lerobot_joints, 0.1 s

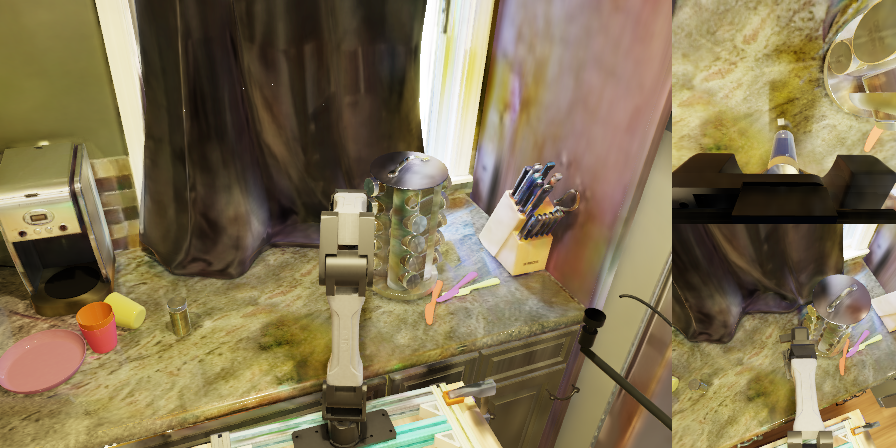R joints -20 98 79 -63 -4 -12, 284 -99 104, 16 1 -99, -13 -99 -3, 41. Camera -654 214 955, 80 -24 -55, -29 -96 0
{"j1.pos": -19.7, "j2.pos": 98.1, "j3.pos": 79.1, "j4.pos": -62.8, "j5.pos": -3.9, "j6.pos": -11.6, "grip.pos": 55}

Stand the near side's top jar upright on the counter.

{"j1.pos": -18.9, "j2.pos": 98.6, "j3.pos": 74.9, "j4.pos": -60.0, "j5.pos": -1.3, "j6.pos": -10.1, "grip.pos": 0}
